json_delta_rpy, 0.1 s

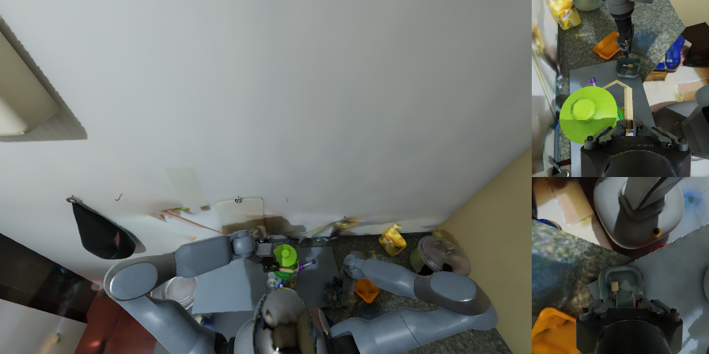R 252 -337 146, -5 5 -100, 47 88 2, 26. L 310 -35 340, -2 -50 -87, -97 20 -9, 14. Camera -41 38 1313, 70 -3 -72, -5 -100 -1

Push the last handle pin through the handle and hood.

{"right": {"position": {"x": -0.9, "y": -1.1, "z": -2.6}, "rotation": {"roll": 0.1, "pitch": 0.0, "yaw": 0.2}}, "left": {"grip": 0.00}}
